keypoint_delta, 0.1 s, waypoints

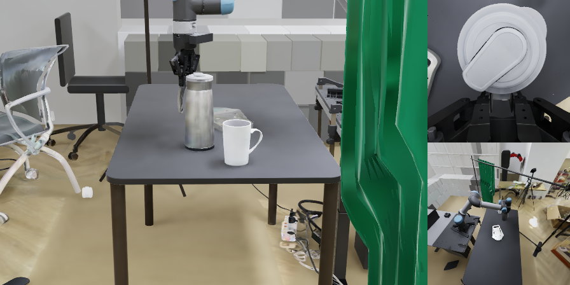R -90 403 1957, 0 100 0, -58 0 -82, 21. Camera 614, 0 30 95, 100 -1 0

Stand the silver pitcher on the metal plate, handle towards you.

R500499500488501482512501516
